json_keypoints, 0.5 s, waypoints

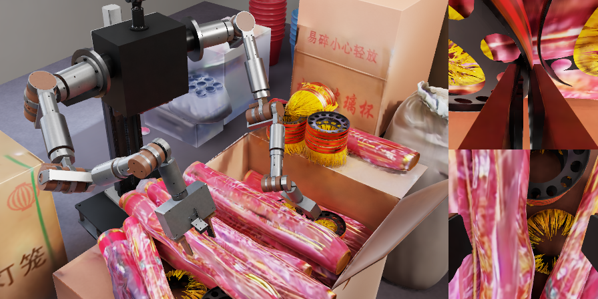R 691 -353 1001, 33 13 -93, 2 -99 -13, 72. L 525 342 581, 0 55 -84, -100 -2 -1, 4. Camera 1494 -998 1998, -61 56 -56, 67 74 0
{"right": {"points": [651.9, -368.9, 1113.4, 690.3, -307.2, 1007.4, 692.3, -398.3, 995.0]}, "left": {"points": [525.5, 276.6, 681.7, 513.1, 342.2, 581.3, 536.9, 342.7, 581.5]}}

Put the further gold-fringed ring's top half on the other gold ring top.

{"right": {"points": [651.8, -368.9, 1113.5, 690.3, -307.2, 1007.6, 692.3, -398.3, 995.1]}, "left": {"points": [600.4, 281.6, 867.3, 579.3, 334.6, 761.2, 598.7, 339.3, 761.6]}}
